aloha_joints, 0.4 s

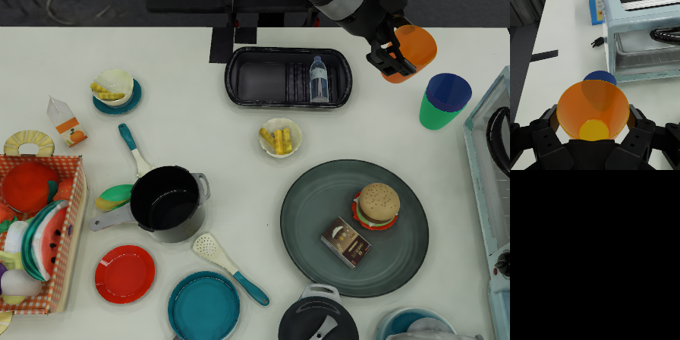R joints -198 -93 131 -109 -45 -106, 408 192 190, 1 74 -67, 99 -11 -11, 73. Camera 924 -56 743, -47 0 -88, 0 100 0
[-3.456, -1.620, 2.281, -1.909, -0.781, -1.856, 0.86]

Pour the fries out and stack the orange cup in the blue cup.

[-3.267, -1.460, 2.301, -2.213, -0.602, -1.805, 0.39]
